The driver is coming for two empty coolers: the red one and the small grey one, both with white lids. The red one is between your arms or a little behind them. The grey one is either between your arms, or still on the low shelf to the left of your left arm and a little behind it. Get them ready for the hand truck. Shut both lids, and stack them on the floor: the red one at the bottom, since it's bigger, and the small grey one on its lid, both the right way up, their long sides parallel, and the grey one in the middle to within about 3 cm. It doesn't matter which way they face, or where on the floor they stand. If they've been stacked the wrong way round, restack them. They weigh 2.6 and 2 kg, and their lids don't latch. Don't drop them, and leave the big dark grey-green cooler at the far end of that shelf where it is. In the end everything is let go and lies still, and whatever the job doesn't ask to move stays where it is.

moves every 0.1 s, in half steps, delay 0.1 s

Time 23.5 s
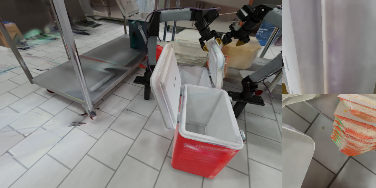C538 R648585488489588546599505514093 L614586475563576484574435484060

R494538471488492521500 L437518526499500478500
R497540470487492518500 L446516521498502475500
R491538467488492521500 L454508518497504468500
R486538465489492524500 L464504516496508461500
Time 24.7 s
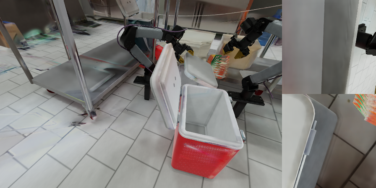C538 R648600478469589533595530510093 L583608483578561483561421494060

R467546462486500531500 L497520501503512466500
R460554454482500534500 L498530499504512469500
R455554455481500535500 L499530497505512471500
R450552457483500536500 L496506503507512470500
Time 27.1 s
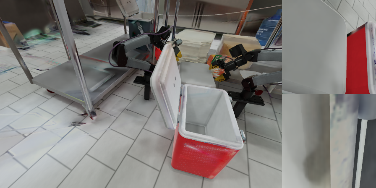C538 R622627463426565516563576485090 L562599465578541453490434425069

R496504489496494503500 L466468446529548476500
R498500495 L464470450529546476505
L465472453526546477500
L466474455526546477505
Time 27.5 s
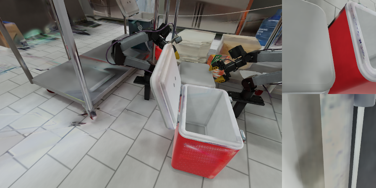C538 R621627462424564513562577485090 L558593458572541444466450420074

L467476458526544477500
L466478460527546480505
L466480464527544480500
L468480469527542480505
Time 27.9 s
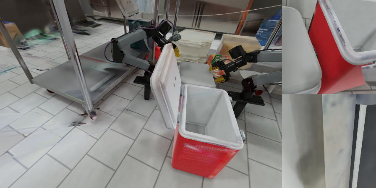C538 R621627461424564512562577486090 L553588452564541435444467424080

L467484471527540480500
L467484471529540480505
L468484474529540480500
L473484478528540482500
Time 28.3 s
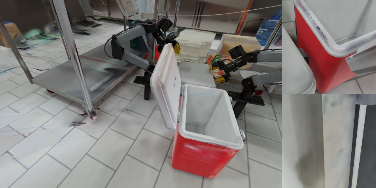C538 R621627461424564512562577486090 L548584447554543428425485435085

L475484482528538482500
L474486481528540482500
L472484480528542482500
L472484480528540482500
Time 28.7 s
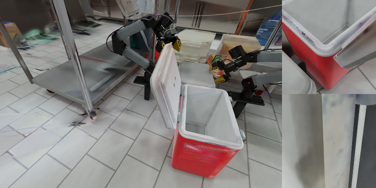C538 R621627461424564512563577486090 L545579443544548424413502451086

L475486482528540482500
L475488484526540481500
L480488486526538481500
R500500500500502500495 L480488486526538481500
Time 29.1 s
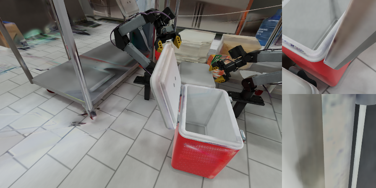C538 R621627461424564512563577486090 L541575440534553422406516470086

R500500500500502500495 L480490486523536484500
L484496492519528487500
L486502496516524490500
L486502496515522492500
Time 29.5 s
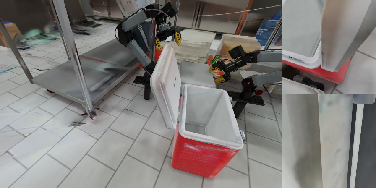C538 R621628461424564512563577486085 L538571437525558423405529491086

L486500493515522492500
L487500494511520494500
L489500495511518494500
L491500496513516495500
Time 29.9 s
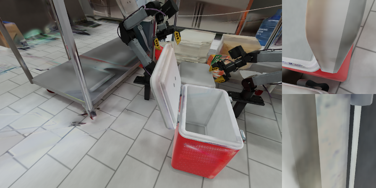C538 R621628461425565512563576485085 L537569436521561423406534502086

L491502496510514498500
L495506497506508501500
L496512503505504503500
L497510501505504504500
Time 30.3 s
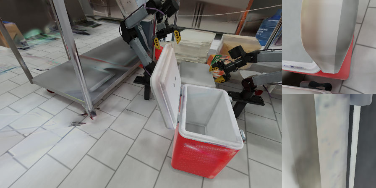C538 R621628461425565512563576484085 L536568435519563424408538508086

L496510500503504504500
L496508500
L497506501
L498506499
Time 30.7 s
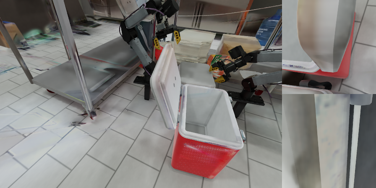C538 R621628461425565512563576484085 L536568435518564425408538509086

L496504498
L497502496
L496500498
hold
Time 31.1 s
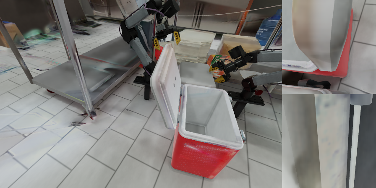C538 R621628461425565512563576484085 L535569435517564425408537511086

hold
hold
hold
hold
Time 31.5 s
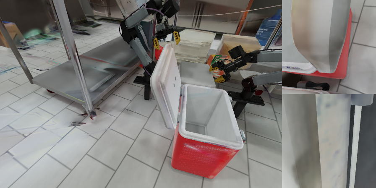C538 R621628461425565513563576484085 L535569435516564425408536511086

L502512490503500499500
L505520480504502500500
L509532462504502495500
L519534445500498491500
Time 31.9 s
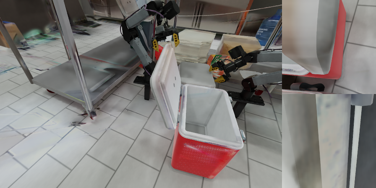C538 R621628461425565513563576484085 L534571434513566426407534514086

L530518437490484493496
L541492437479470497500
L552460441469464505490
L559444439463462513492
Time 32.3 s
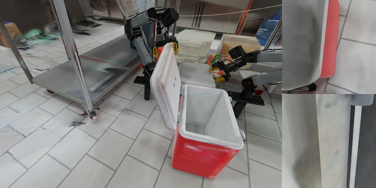C538 R621628461425565513563576484085 L533580429511571430406530515083

L571440438460464519490
L573446448466462526493
L573448457465464528492
L571442458462466529495
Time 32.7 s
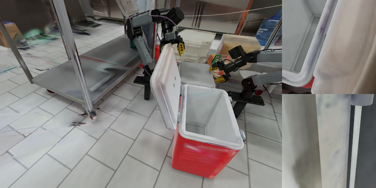C538 R621628461425565513563576484085 L542578423515565425401515494069

L584432458457464522494
L596428455456464519500
L603430455454466518495
L605432454452468517500
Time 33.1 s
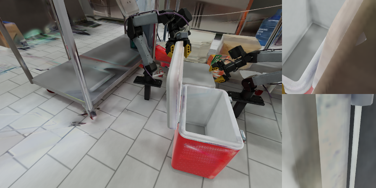C538 R621628461425565513563576484085 L551576419515559421403493476063

L604440456452470517500
L602452457452472517500
L598464460453474520500
L597480462454476523500
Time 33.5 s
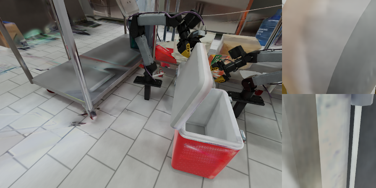C538 R621628461425565513563576484085 L566574414521548415411474464061

L598490464455478525495
L593492466453480524495
L583490468451484524495
L578488470450486523500
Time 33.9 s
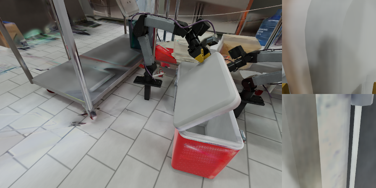C538 R621628461425565513563576484085 L579580411525540412422454457057

L571486471450490521500
L565482471449492520500
L557478472449494518500
L550472473448496516500
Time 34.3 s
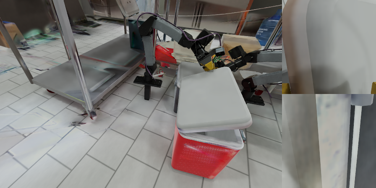C538 R621628461425565513563576484085 L592591408527531409443429459055

L548484478453494520500
L550502488457492526500
L547510493458492529494
L546512495460492530494
